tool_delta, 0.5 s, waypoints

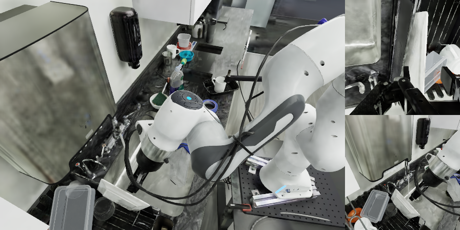R -119 588 265, -45 88 -14, -22 -26 -94, 49. Camera 867, 0 73 69, 100 0 0

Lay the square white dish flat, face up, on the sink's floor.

R495506569500496499499
